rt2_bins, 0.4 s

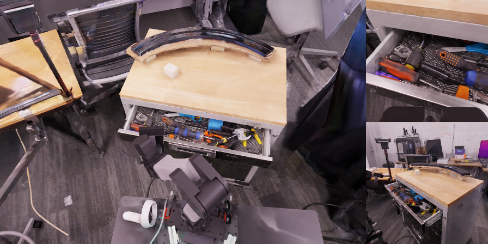R 248 221 -85, 81 22 -54, 27 -96 1, 0. Camera -200 5 854, 53 12 -84, 22 -97 0

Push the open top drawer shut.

0 128 128 128 128 128 128 255
